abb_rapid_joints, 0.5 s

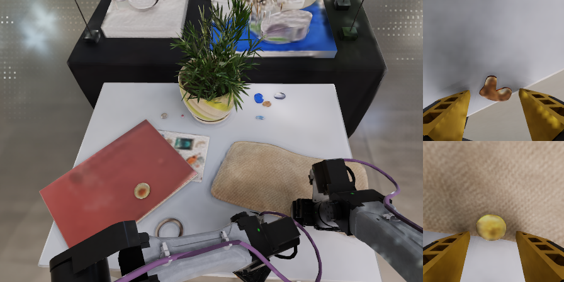R joints 9 83 38 -32 2 11, 251 -227 24, 21 -1 -98, -4 -100 0, 67. L joints -66 111 68 -48 0 -30, 133 -41 14, -2 2 -100, -58 -81 0, 76. Camera 47 -6 728, 51 6 -86, 6 -100 -4
T_ROB_R: MoveAbsJ [9.1,83.4,37.8,-32.4,2.4,10.8], vmax, fine, tool0;
T_ROB_R: g_MoveTo 67.0;
T_ROB_L: MoveAbsJ [-65.6,111.2,68.1,-48.4,0.5,-30.1], vmax, fine, tool0;
T_ROB_L: g_MoveTo 75.8;

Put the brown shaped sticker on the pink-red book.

T_ROB_R: MoveAbsJ [9.4,84.8,37.7,-30.0,2.5,11.5], vmax, fine, tool0;
T_ROB_R: g_MoveTo 67.8;
T_ROB_L: MoveAbsJ [-65.6,111.2,66.4,-46.0,0.5,-30.4], vmax, fine, tool0;
T_ROB_L: g_MoveTo 74.9;
